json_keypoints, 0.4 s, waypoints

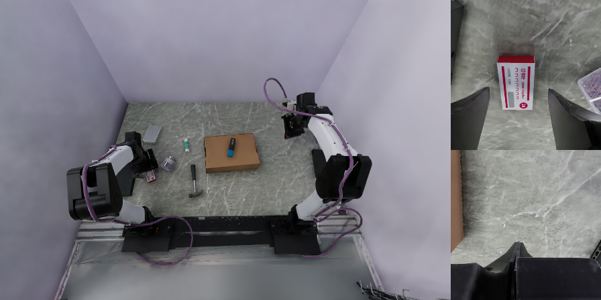R 371 -301 161, 45 11 -89, 22 -98 -1, 0. L 248 349 30, 22 10 -97, 43 -90 1, 66. Camera -124 5 855, 52 -3 -86, -2 -100 2
{"right": {"points": [317.1, -313.7, 267.2, 368.8, -291.3, 160.8, 373.1, -310.8, 160.6]}, "left": {"points": [221.2, 337.6, 146.8, 266.6, 310.4, 30.8, 229.6, 388.4, 30.1]}}

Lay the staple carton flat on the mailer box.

{"right": {"points": [317.0, -313.7, 267.3, 368.9, -291.3, 161.0, 373.2, -310.8, 160.9]}, "left": {"points": [220.7, 338.8, 133.7, 263.5, 310.7, 16.7, 226.7, 390.1, 16.9]}}
